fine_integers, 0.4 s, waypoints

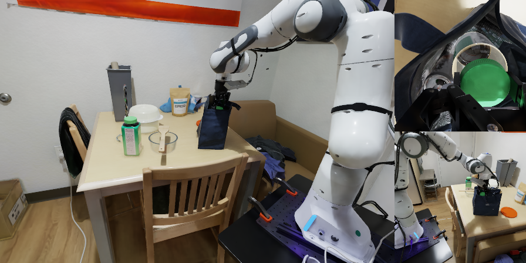R 615 -120 209, 7 -1 -100, 0 100 -1, 59. Camera -55 644 537, 67 -62 -42, -66 -75 7
61531,-11981,20920,25,30744,-152,5922

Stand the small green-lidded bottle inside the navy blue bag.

61951,-11895,17501,-56,30764,-35,1908
